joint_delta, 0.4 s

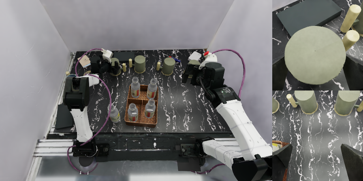R joints 12 63 60 -26 8 12, 343 -249 257, 89 3 -46, -2 -100 -9, 90. L joints -2 123 74 29 27 9, 570 217 81, 83 -48 -29, -50 -86 1, 90. Camera -98 44 853, 50 1 -86, 1 -100 -1

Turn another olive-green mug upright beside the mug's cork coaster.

L500500500501498499459
